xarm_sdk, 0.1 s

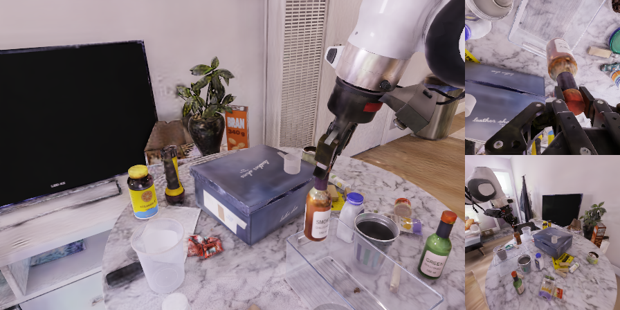R 484 156 313, 25 4 -97, -15 99 0, 26. Camera 267 592 577, 65 -61 -45, -70 -71 -3
arm.set_servo_cartesian([483.6, 156.1, 313.3, 179.8, 14.5, -171.1])
arm.set_gripper_position(253)

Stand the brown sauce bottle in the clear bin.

arm.set_servo_cartesian([478.2, 158.3, 277.4, 180.0, 14.3, -170.8])
arm.set_gripper_position(2)
